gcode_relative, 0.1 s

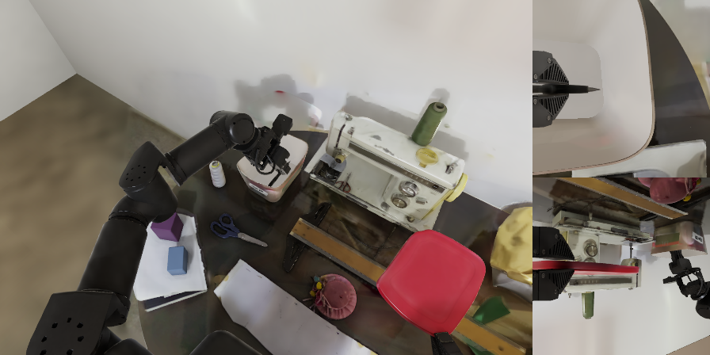R 344 -294 200, 81 59 -4, 3 2 100, 11. L 648 238 41, 34 -3 -94, -8 -100 1, 11. Camera 123 -20 899, 46 28 -84, 50 -86 -1

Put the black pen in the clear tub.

T1 G91 G1 X0.0 Y0.0 Z0.0 A0.0 B0.0 C0.0 S0.0
T2 G91 G1 X-0.1 Y-0.2 Z-2.0 A0.0 B0.0 C0.0 S0.0
